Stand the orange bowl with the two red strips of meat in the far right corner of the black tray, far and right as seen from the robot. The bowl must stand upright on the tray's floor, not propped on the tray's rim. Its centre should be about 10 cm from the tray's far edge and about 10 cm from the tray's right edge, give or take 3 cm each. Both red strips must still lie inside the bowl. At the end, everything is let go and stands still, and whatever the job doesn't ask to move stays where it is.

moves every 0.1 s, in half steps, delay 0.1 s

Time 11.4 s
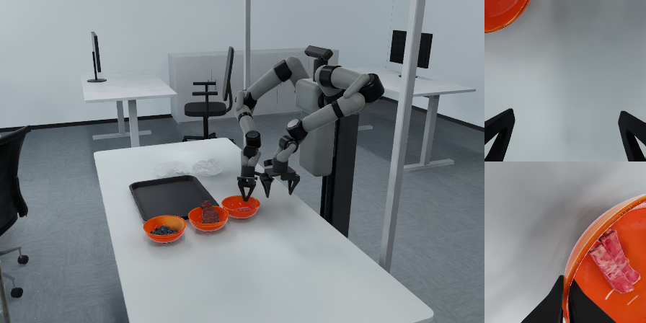C520 R506695668492595470476469408004e507610764 L537671629498600499594502533089e611571631

hold
R497482503
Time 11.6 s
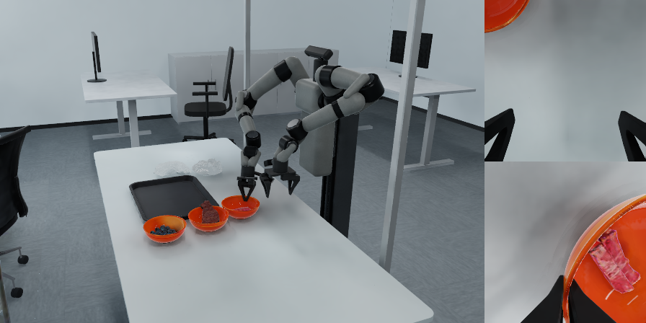C520 R506695668492595470475469408004e507610764 L537671629498600499594502533089e611571631

R497466503
R491444507
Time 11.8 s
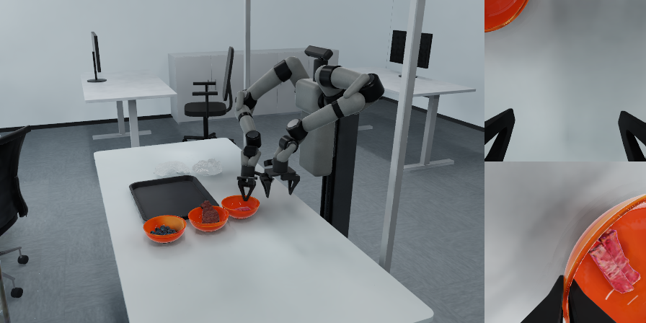C520 R506694668492595470475469408004e507610765 L537671629498600499594502533089e611571631

R475430510
R476452508
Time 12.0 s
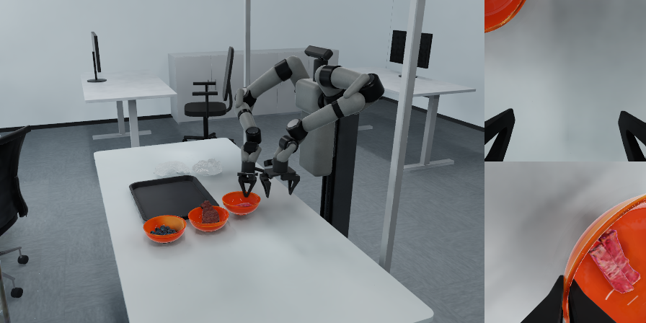C520 R506689668493595470475469408004e507607766 L537671629498600499594502533089e611571631

R487482506
R503498503
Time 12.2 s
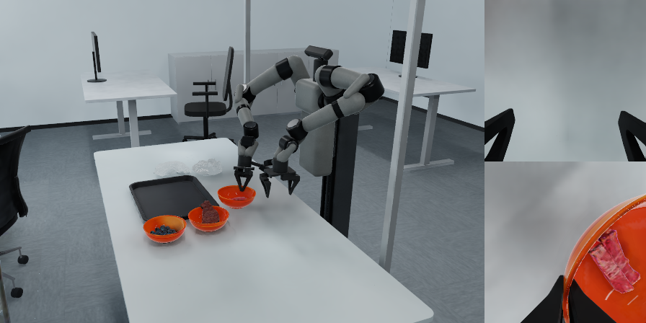C520 R502684669491595470474468409004e506604768 L537671629498600499594502533089e611571631

R506498502
R506498500
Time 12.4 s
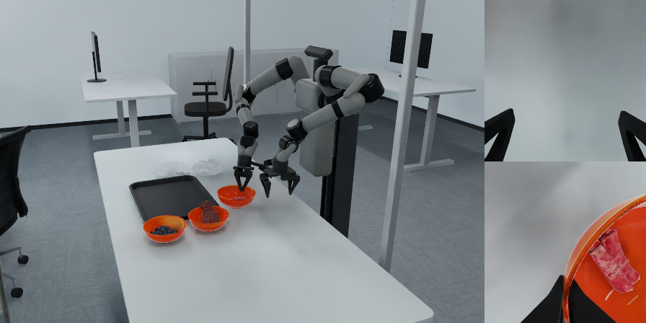C520 R502684669491595470474468409004e506604768 L537671629498600499594502533089e611571631

R506498500
R506498500
hold
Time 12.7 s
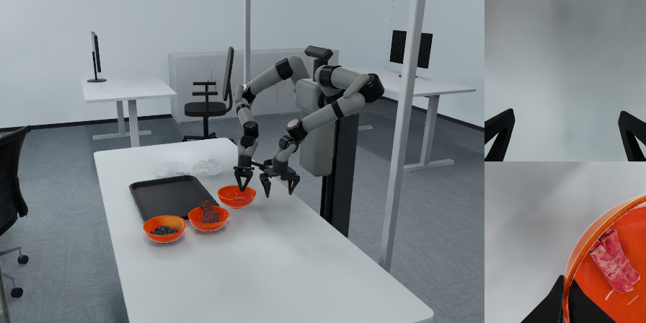C520 R502684669491595470475469409004e506604768 L537671629498600499594502533089e611571631

hold
hold
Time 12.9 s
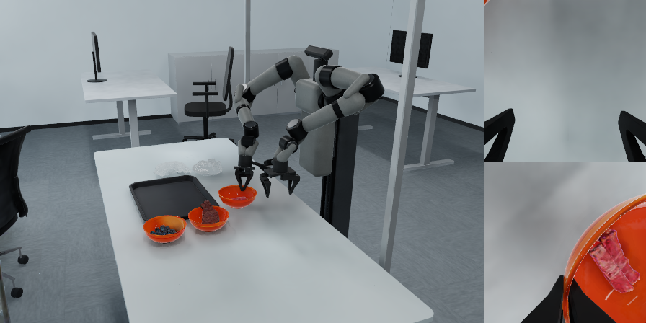C520 R503684669492595470475469408004e506604768 L537671629498600499594502533089e611571631

hold
R479500522500508500497
R459500543500514500497
R437502556500522500497
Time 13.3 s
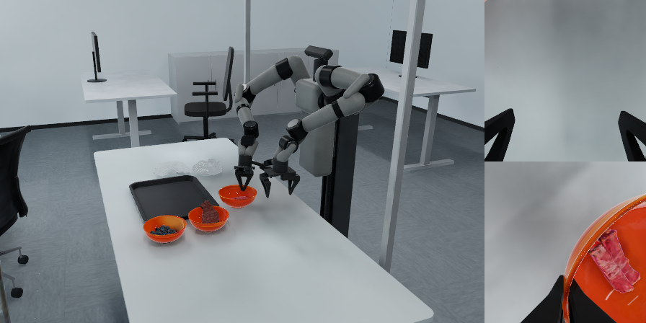C520 R502685673492595471472470409004e506603771 L537671629498600499594502533089e611571631

R430498553499524502497
R433494548497522501497
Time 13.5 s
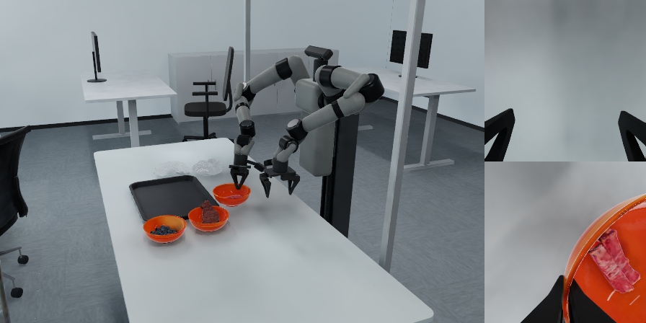C520 R496685677491596472466470411004e506602774 L537671629498600499594502533089e611571631

R454496532497516501497
R449496530497516503497
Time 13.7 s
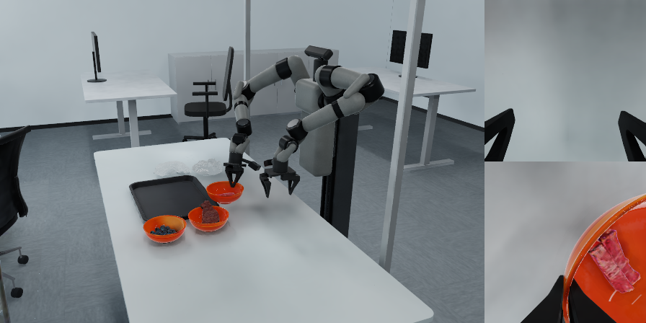C520 R489685683488596473460470413004e507601778 L537671629498600499594502533089e611571631

R445500533497518501497
R429498542499522502497
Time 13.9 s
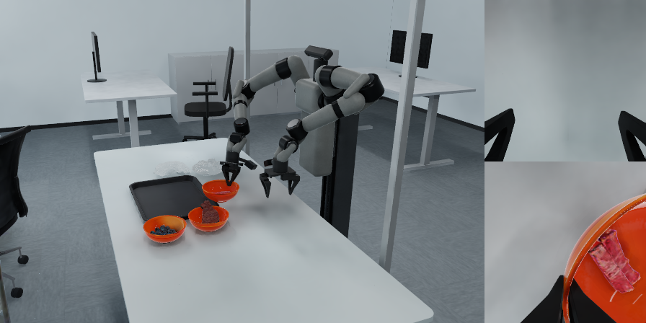C520 R486684685487595472456469416004e507600780 L537671629498600499594502533089e611571631

R444504537499518502497
R448504532499518502497
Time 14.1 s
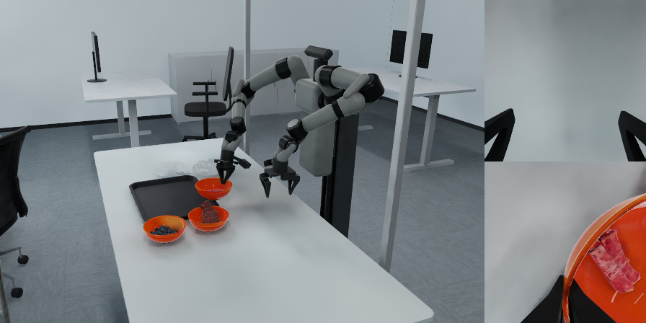C520 R479684690484595474451470419004e507600782 L537671629498600499594502533089e611571631

R442502532498520499497
R425498536499522502497
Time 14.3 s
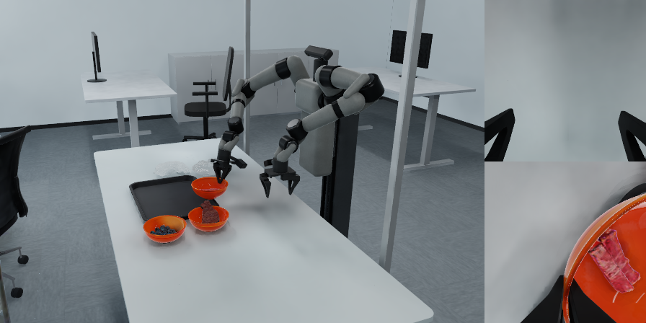C520 R477684691485595474448470420004e507600783 L537671629498600499594502533089e611571631

R441502534501518503497
R449504530500516500497
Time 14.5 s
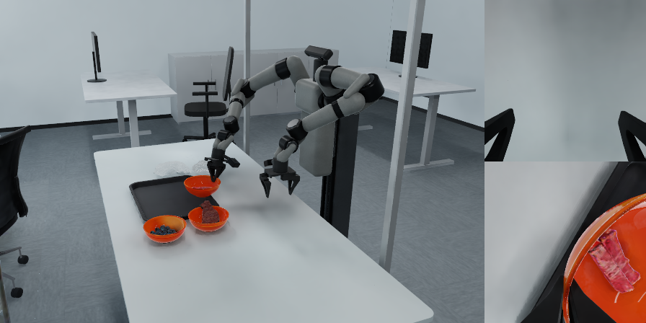C520 R468684696481595476441470425004e508600784 L537671629498600499594502533089e611571631

R443502528498518499497
R426502535499522502497
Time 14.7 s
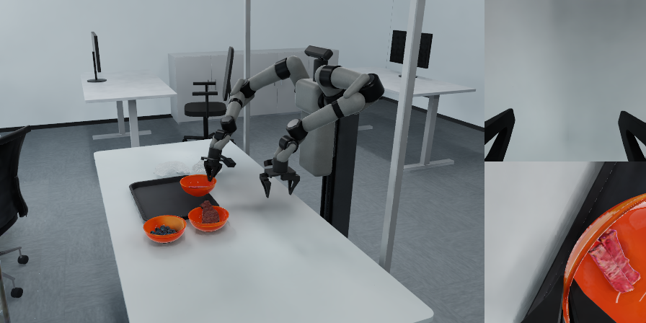C520 R466684697481595476438470427004e508600784 L537671629498600499594502533089e611571631

R447502528499516502497
R451504525500514500497
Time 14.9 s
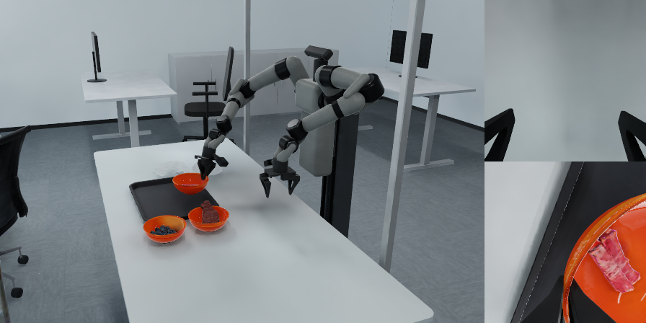C520 R457684701478595478433469433004e507601784 L537671629498600499594502533089e611571631

R444506524501516498497
R424502532500522500497
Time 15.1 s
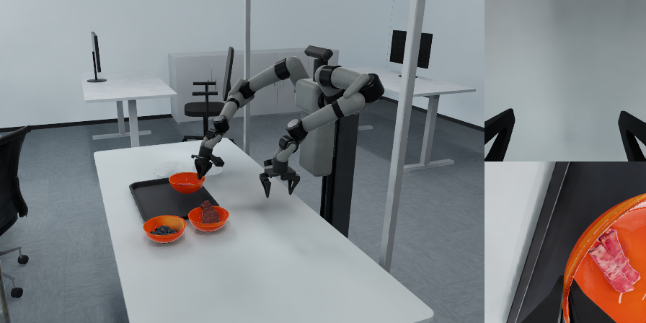C520 R452685704478595479429470436004e507601784 L537671629498600499594502533089e611571631

R450502520500516500497
R455504513500514500497
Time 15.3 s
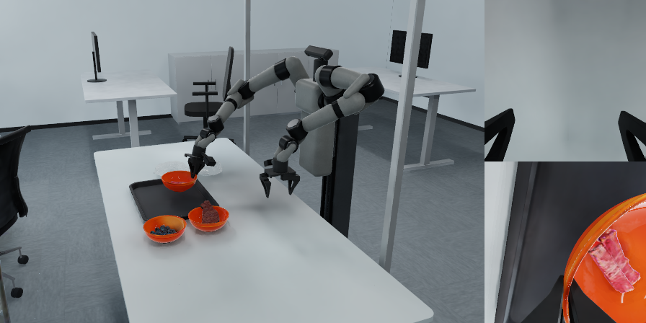C520 R446684707476595481426469440004e507602783 L537671629498600499594502533089e611571631

R446508514498516499497
R428506523498520499497
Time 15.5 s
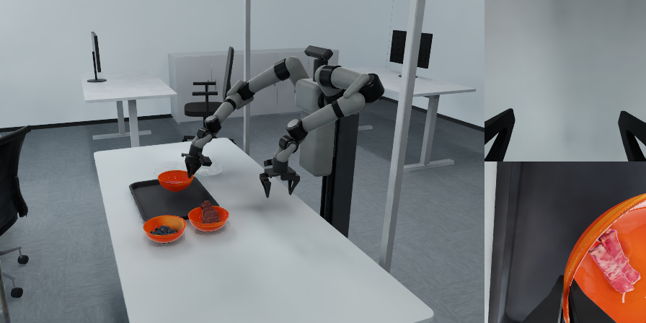C520 R441685708476595482422469445004e506603781 L537671629498600499594502533089e611571631

R450504520500514500497
R451508516502514501497
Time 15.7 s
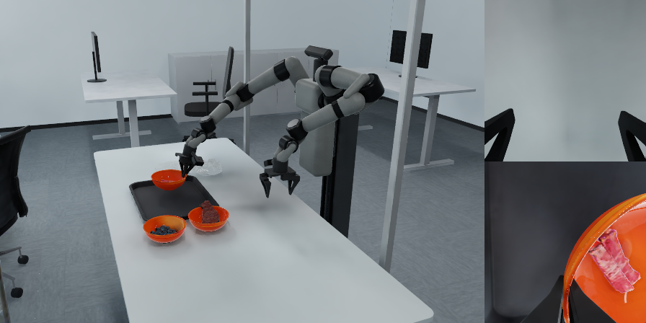C520 R435685711475595483420469449004e506604779 L537671629498600499594502533089e611571631

R448512509500514500497
R442512513500516500497
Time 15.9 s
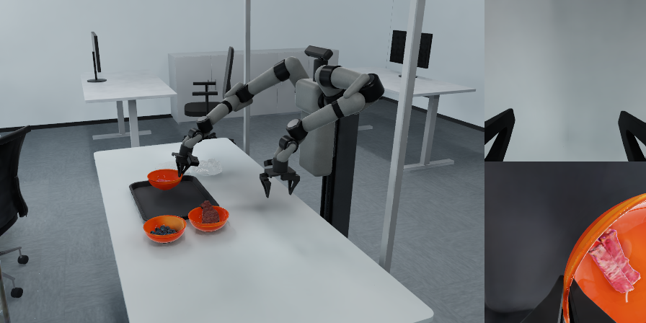C520 R429686712474595485417469454004e505605776 L537671629498600499594502533089e611571631

R455512511500512500497
R476508502500508500497
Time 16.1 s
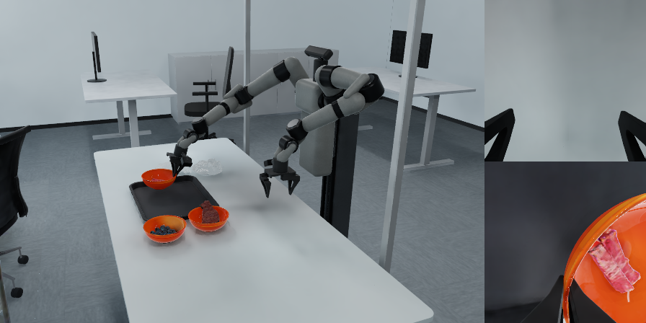C520 R424687715473595486414469458004e505607773 L537671629498600499594502533089e611571631

R488518498
R490524498
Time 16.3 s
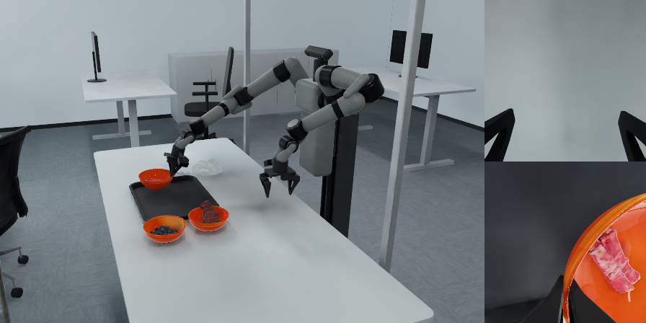C520 R422687714473595486414469459004e505607770 L537671629498600499594502533089e611571631

R490526503
R490522503
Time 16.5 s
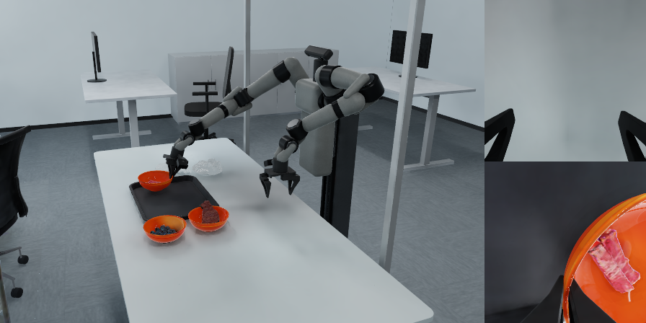C520 R422690715473595487414470459004e505609769 L537671629498600499594502533089e611571631

R492516497
R492512497
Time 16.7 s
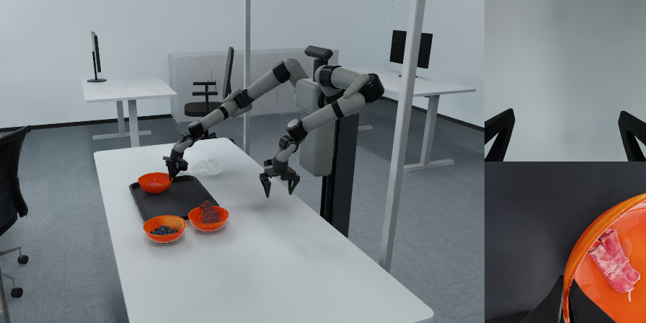C520 R421692715474596487413471459004e505610767 L537671629498600499594502533089e611571631

R492510497
R492510499
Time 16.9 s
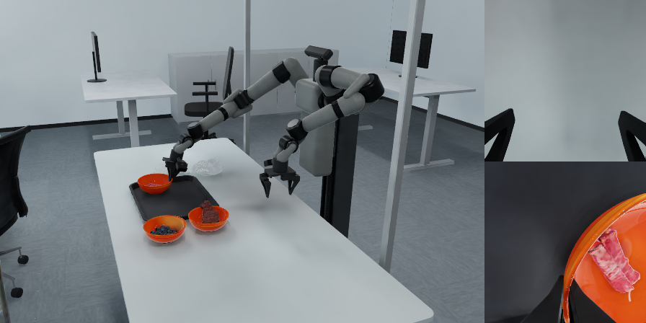C520 R421693715474596487414470459004e505610766 L537671629498600499594502533089e611571631

R494510500
R494510500
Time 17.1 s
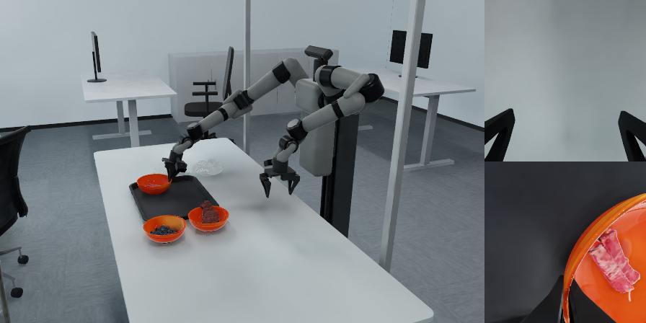C520 R420693715473595487414470459004e505610765 L537671629498600499594502533089e611571631

R496510501
R497508501
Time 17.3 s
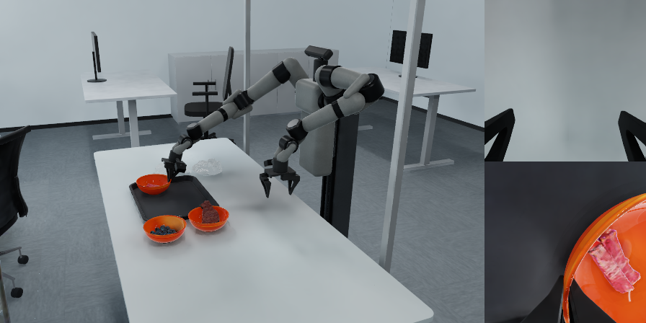C520 R419693715473595486414470459004e505611765 L537671629498600499594502533089e611571631

R502508501
R501508503
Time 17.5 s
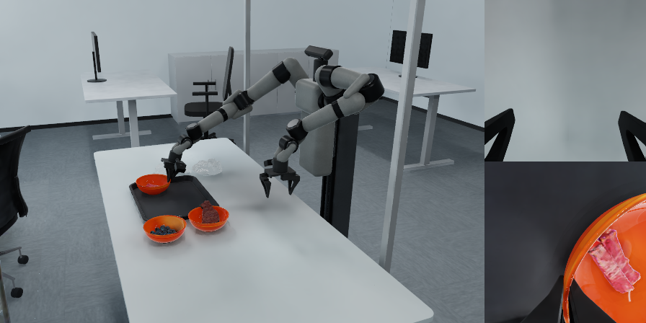C520 R419693715473595486414470459004e505611764 L537671629498600499594502533089e611571631

R501508503
R501508503
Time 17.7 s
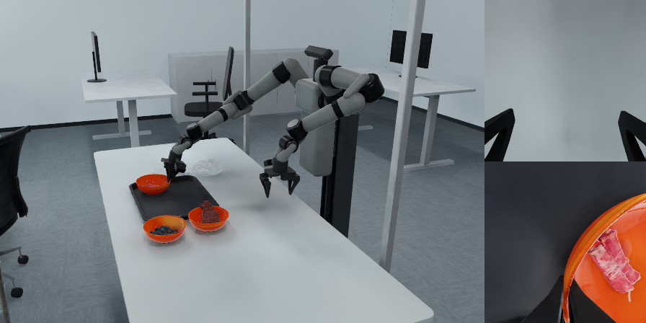C520 R419693715473595486414469459004e505611764 L537671629498600499594502533089e611571631

R501508503
R501506503
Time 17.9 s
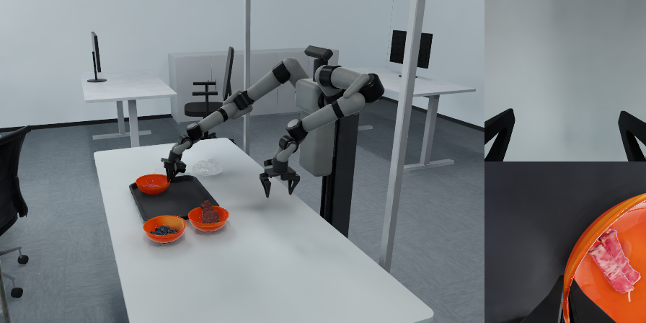C520 R419693715472595486414469459004e505611764 L537671629498600499594502533089e611571631

R503508503
R503506503
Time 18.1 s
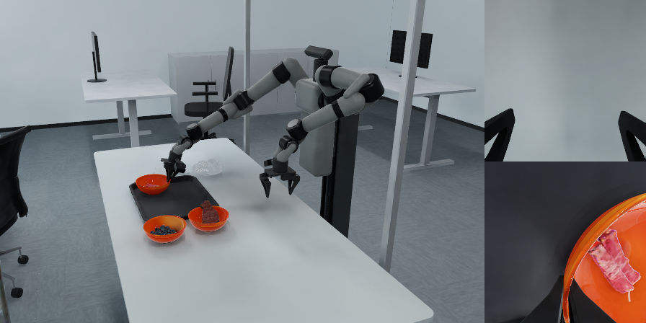C520 R419693715472595486414469459004e505611764 L537671629498600499594502533089e611571631

R501504503
R502504501
R501504503
R503504503
R503504503
R502504501
R502504501
R501504503
R503504503
R503504503500500500533
R504504501500500500533
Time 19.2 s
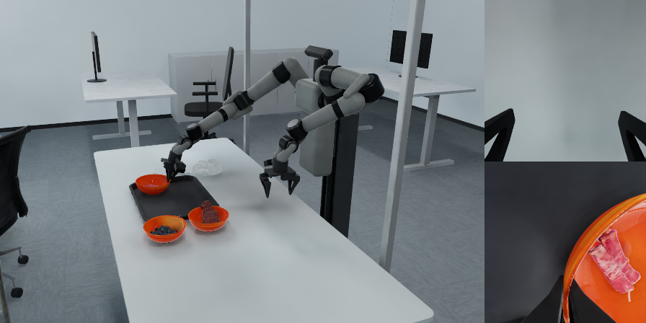C520 R419694715472595486414469459007e505611764 L537671629498600499594502533089e611571631

R500500500500500500526
R490484498499500502507
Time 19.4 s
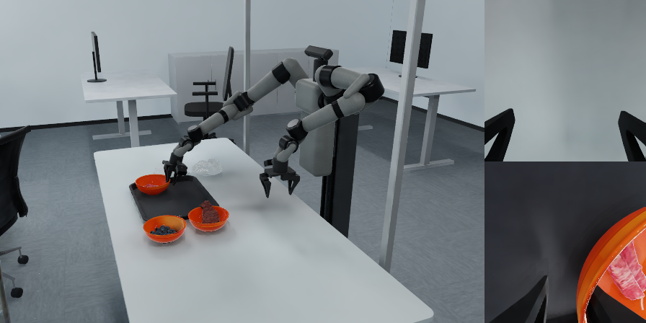C520 R421697715474596487414470459033e505612764 L537671629498600499594502533089e611571631

R491484497
R492488497
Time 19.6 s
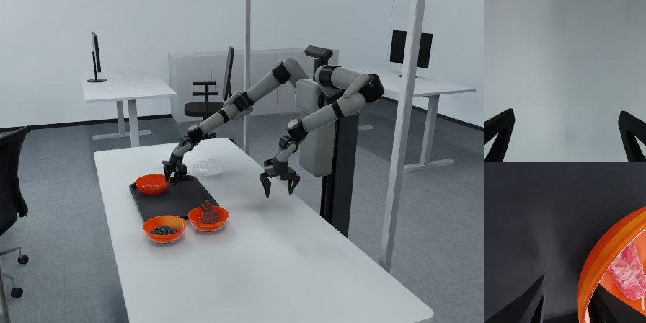C520 R420696715473595487414470459034e505612764 L537671629498600499594502533089e611571631

R496494499
R506480502
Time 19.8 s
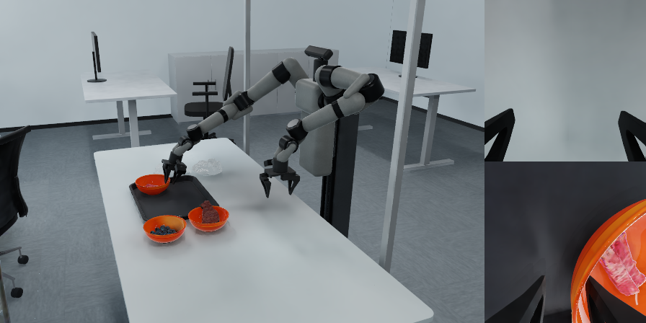C520 R420695715473595487414469459034e505611764 L537671629498600499594502533089e611571631

R513464505
R524436515
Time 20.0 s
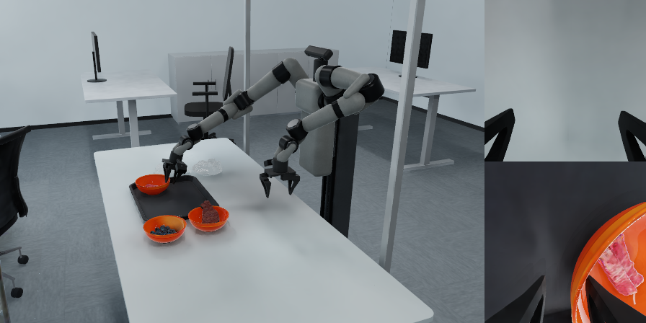C520 R422692714473595485414469458034e505609768 L537671629498600499594502533089e611571631

R530422528
R540424536
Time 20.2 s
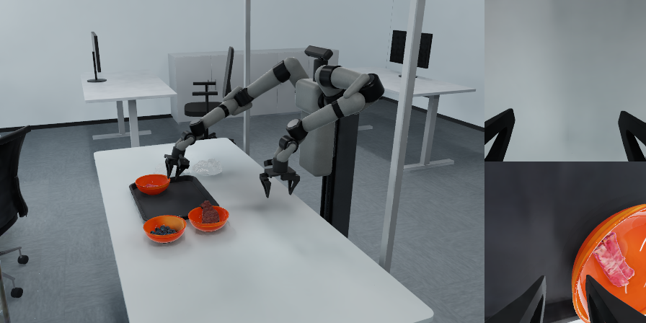C520 R424687714473595485414469458034e505607773 L537671629498600499594502533089e611571631

R546434538
R531466526
